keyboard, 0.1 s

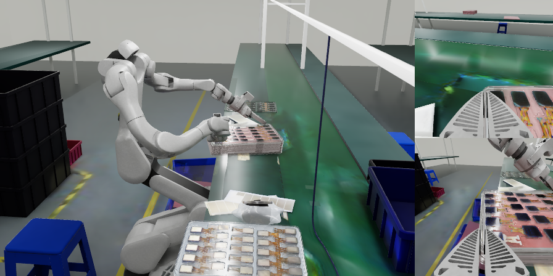R 33 743 2017, -10 50 86, 99 0 12, 8. L 337 744 2314, 81 58 9, 11 -1 -99, 6. Camera 831, 0 34 94, 100 0 0

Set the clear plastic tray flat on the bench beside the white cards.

R> r7 s4 x8 L> d1 r7 s5 x6
